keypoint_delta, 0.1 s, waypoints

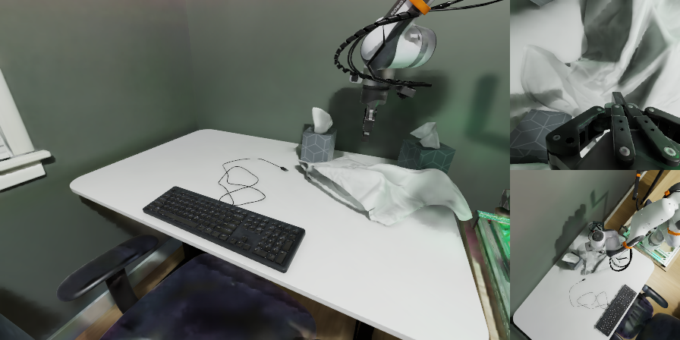R 368 267 789, 0 100 -1, -39 -1 -92, 0. Camera 429, 0 44 90, 100 1 0

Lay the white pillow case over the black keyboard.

R503519498506500518492500484
